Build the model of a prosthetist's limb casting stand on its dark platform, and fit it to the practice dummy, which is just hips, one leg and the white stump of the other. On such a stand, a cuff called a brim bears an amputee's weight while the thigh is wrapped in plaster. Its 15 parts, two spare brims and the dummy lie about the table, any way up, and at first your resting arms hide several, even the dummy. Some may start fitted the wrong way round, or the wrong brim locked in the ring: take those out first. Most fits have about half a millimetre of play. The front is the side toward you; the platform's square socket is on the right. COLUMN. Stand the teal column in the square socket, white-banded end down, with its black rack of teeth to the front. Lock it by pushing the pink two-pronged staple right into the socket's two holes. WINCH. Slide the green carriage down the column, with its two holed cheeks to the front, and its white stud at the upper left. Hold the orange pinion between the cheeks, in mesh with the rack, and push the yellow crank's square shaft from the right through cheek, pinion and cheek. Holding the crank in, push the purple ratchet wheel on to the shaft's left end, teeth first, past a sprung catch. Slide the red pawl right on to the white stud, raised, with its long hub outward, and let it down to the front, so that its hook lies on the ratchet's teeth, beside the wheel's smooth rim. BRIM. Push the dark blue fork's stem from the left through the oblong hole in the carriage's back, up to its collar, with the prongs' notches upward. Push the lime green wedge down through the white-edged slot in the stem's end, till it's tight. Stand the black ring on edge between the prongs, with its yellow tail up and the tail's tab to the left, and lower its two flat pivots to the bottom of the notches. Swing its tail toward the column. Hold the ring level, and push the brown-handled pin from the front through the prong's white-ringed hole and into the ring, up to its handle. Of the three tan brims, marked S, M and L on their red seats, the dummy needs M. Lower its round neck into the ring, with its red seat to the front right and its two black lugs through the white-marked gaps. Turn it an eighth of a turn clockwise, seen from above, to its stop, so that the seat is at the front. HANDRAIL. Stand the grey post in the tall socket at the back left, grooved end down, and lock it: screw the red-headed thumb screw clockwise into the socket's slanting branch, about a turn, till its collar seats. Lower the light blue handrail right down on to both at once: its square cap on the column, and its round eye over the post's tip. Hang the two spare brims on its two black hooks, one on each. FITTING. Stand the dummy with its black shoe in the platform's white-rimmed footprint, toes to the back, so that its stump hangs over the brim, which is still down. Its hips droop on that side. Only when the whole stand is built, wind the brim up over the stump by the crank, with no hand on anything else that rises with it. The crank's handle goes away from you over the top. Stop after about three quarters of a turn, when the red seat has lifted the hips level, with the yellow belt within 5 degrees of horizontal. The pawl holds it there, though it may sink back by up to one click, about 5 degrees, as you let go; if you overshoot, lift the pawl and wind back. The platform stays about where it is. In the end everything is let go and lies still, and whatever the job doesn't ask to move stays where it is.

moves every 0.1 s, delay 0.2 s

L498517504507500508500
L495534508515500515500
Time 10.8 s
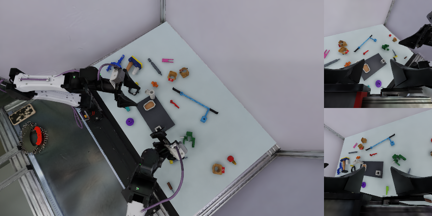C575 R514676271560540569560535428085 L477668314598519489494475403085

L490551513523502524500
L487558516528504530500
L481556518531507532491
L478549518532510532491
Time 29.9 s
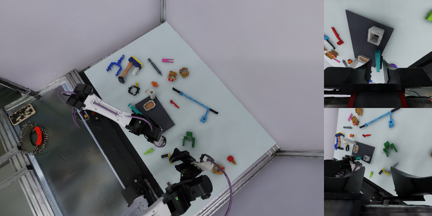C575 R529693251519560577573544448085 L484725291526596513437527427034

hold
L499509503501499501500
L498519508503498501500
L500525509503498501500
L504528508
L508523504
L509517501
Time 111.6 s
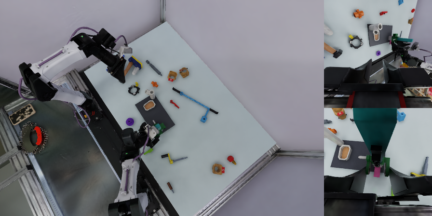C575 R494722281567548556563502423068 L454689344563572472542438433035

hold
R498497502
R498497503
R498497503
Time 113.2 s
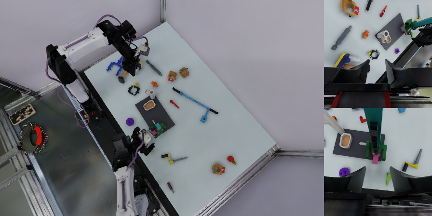C575 R485716271560558555568500427079 L469696359551578463486465407051

R529490459485492533500 L543542521530536492500
R522489468495485532500 L538542513527530493500
R518483479504480530500 L532541506523525495500
R522474490515475522500 L523537500515516497500
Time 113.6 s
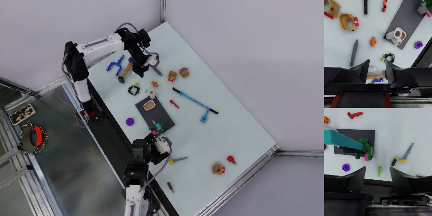C575 R498708260543577548562514422079 L481710363542583464451487414051

R527466499523472514500 L515536496508510500500
R533464503526472503500 L509532497503505501500
R535464505527473496500 L505527496501503502500
R532471507523476491500 L502519499
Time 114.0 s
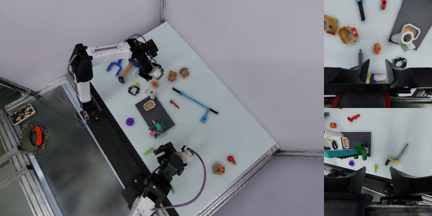C575 R511702252523578558559536428079 L488719360539586468437500423051

R530475507520479489500 L501512500
R524480507515484489500 L500509502
R521484506512488490500 L499508501
R514487507509491492500 L498508500
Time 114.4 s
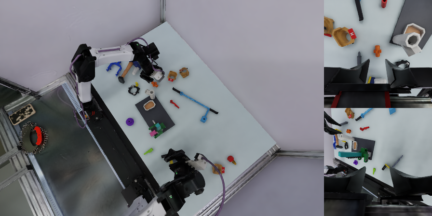C575 R522696250516566573568547443079 L489723360539586468436500423051

R508490508507492494500 L498508500
R505491508505493495500 L498508500
R504492508505494495500 L498506500
R504493507504495495500 L498503500
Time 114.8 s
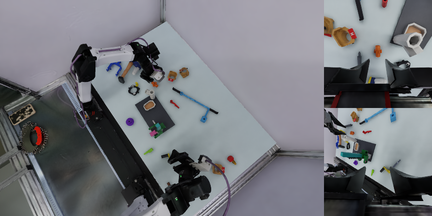C575 R526695249515562577572547448079 L489724360539586468436500423051

R504494506504495496500
R504495505503496497500
R503496504502497498500
R502497502
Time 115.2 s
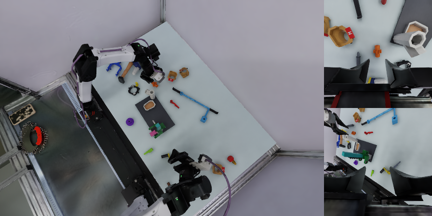C575 R526694250514560579574546452079 L489726360537587468436499424051

hold
hold
hold
hold
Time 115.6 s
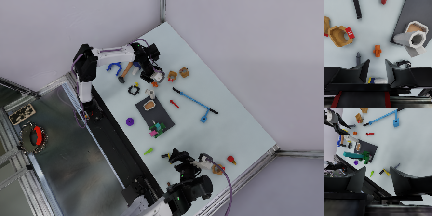C575 R527693251513558580576546454079 L489726360537587468435500424051

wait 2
L504507497501499501500
L508515493502498502500
L511521492502498501500
L512525493501497501500
L510523497501497501500
L510518500501496500500
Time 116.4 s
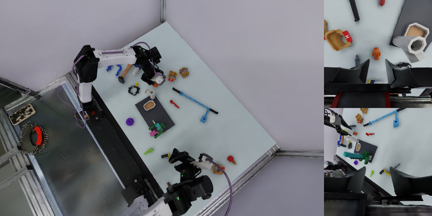C575 R527692251513558580576546454079 L490728357536588469434500425051

L508512502501496500500
L506508502500497499500
L505506502
L503506501
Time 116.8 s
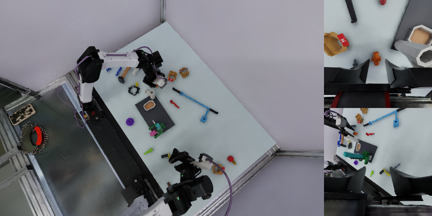C575 R527692251513558580576546454079 L492733356536588470435501424051

L502505501
L502505500
L502505500
L502505500
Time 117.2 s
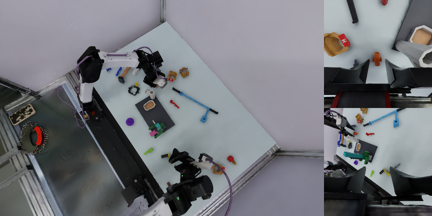C575 R527692251513558580576546454079 L492733357537588470435501424051

L501503500
hold
hold
hold
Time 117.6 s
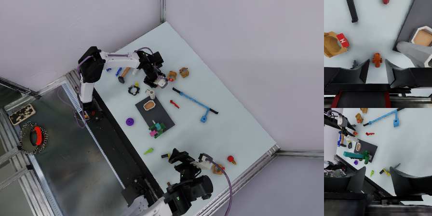C575 R527693251513558580576546454079 L492735357537588470436500423051

L500499500500500500468
L500498500500500500468
L500499500500500500476
L500499500500500500488
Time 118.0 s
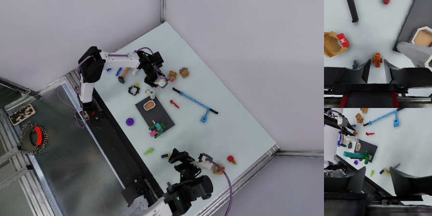C575 R527693251513558580576546454079 L492735357537588470437500423037

L500499500500500500488
L500499500500500500488
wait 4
L495487498500500502490
L490475496499500504490
L487452496503501503490
L488430497507502500490
L486414491517506493490
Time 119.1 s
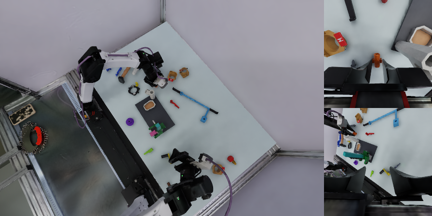C575 R527693251513558580576546454079 L491734356534589469437497423031

L483407484524510488490
L477416469530514485490
L472432458533517485490
L475455449535519483490
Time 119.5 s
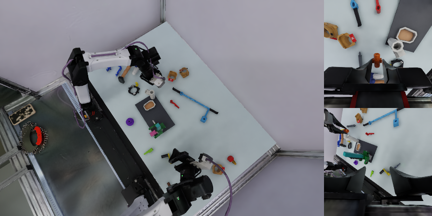C575 R527693251513558580576546454079 L488712352538590479433511427031

L486466447536521479490
L499477443533521473490
L510480440529520468490
L518486436523518466490
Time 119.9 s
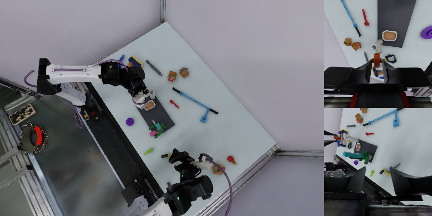C575 R527693251513558580576546454079 L478699330548587494421540453031

L522487433517516464490
L523489432511513464490
L522488432505510464490
L519488434500507465490
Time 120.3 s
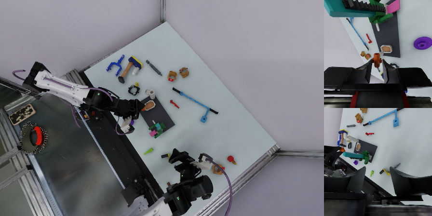C575 R527693251513558580576546454079 L476703305565576494424563485031

L517490436496505467490
L513496442493502470490
L509498447490499473490
L509499456487496474490
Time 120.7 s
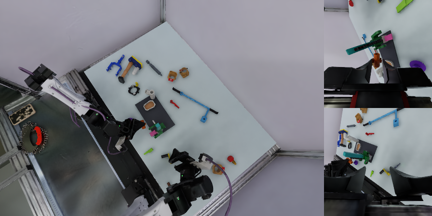C575 R527693251513558580576546454079 L477708282578560484439579500031

L509499463484493475490
L513507480485489478490
L517513494486486481490
L523508511489485486490
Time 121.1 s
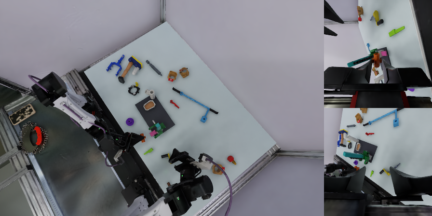C575 R527693251513558580576546454079 L476717267585547478452587500031

L526501522492486489490
L526488524493488491490
L526484524494490492490
L518486514496493493490
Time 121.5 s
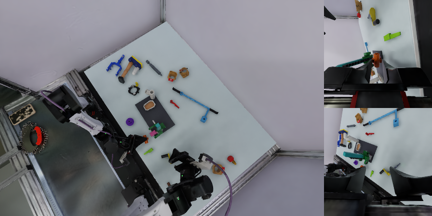C575 R527693251513558580576546454079 L480726268590541484457590493031

L512488507497496494490
L509488501497498494490
L508487500497498494490
L508487500497498494490
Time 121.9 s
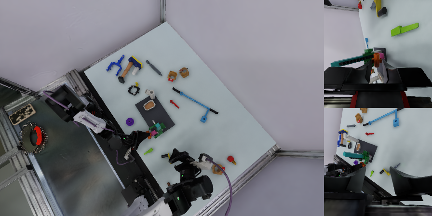C575 R527693251513558580576546454079 L483725273591540489459591489031

L508488500497498494490
L507489501498498495490
L506491501498498496490
L504493501499498497490
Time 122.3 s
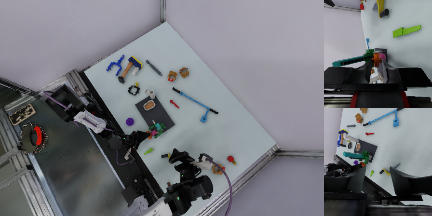C575 R527693251513558580576546454079 L484724273592538488461591488031

L503495501
L502496501
L501498500
hold
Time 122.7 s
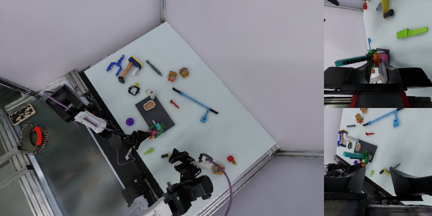C575 R527693251513558580576546454079 L485722273593535489464592486031

hold
hold
hold
hold
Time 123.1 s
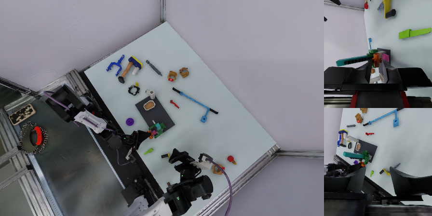C575 R527693251513558580576546454079 L485722273593534489465592486031

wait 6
L500501501500502501490
L501501501499503501490
L501501501498505500490
L501500501498506500490
L500500500498506500490
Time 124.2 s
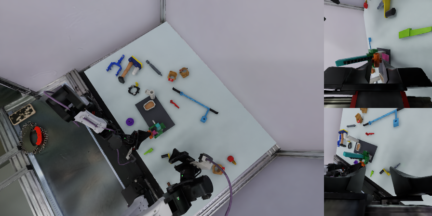C575 R527693251513558580576546454079 L486722273593534490464592486031

L498500499498505500490
L497499499498504499490
L496499499498503499490
L495499501498503499490
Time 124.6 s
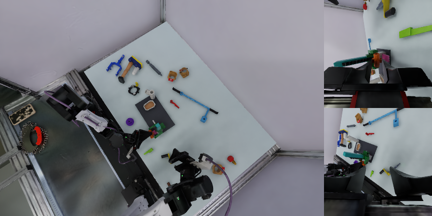C575 R527693251513558580576546454079 L487722274593535487463592486031

L496498502498502499490
L497496502
L499493502498501498490
L498493503498501498490
